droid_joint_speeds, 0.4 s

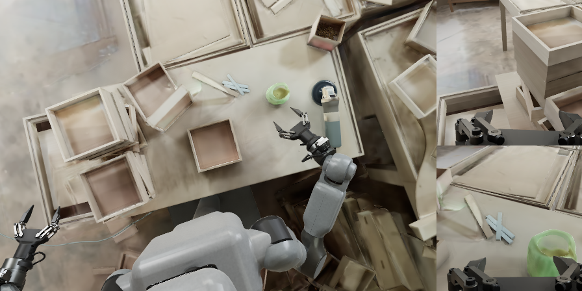R joints 82 -72 -91 118 7 -30 -67, 329 -451 161, 79 25 -57, 33 -94 5, 89. L joints 135 -50 -113 -122 -52 34 50, 291 455 320, 76 -31 -57, -38 -93 0, 89. Camera 268 -152 1215, 3 -1 -100, -33 -94 0

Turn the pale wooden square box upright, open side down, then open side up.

[-0.19, 0.02, -0.51, 0.22, 0.14, 0.00, 0.79, 0.00, 0.00, 0.00, 0.00, 0.00, 0.00, 0.00, 0.00, 0.00]
